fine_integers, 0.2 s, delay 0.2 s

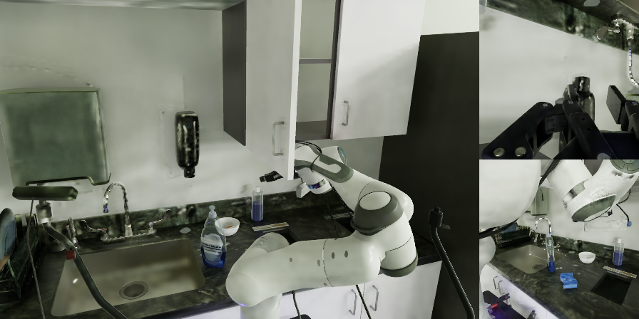R 476 -255 332, 77 47 -43, -53 85 0, 36. Camera -717 366 818, 88 -38 -29, -39 -92 0
47639,-25529,33249,-5574,19544,3477,3618

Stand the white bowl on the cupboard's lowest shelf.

47815,-22663,28054,-5646,18388,3307,3620
